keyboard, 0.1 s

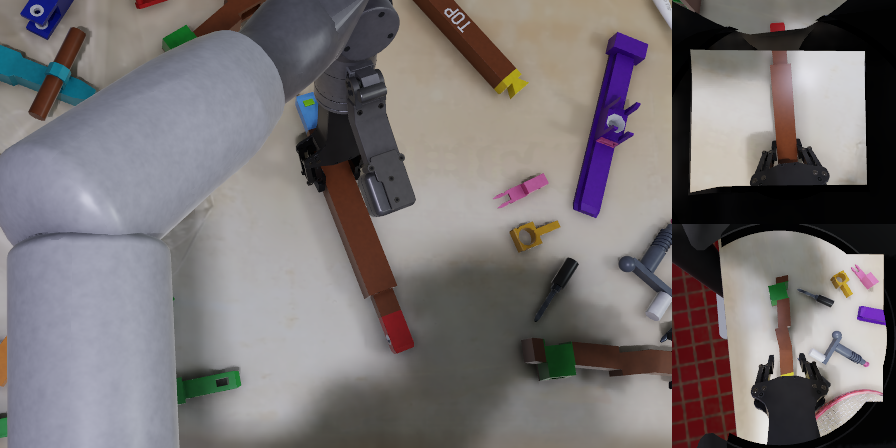R 543 801 56, -50 87 4, 8 0 100, 48. L 155 829 259, 13 94 -31, -93 0 -37, 34. Camera 848, 18 96 23, 98 -18 0

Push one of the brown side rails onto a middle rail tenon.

R> f3 x1 L> x12
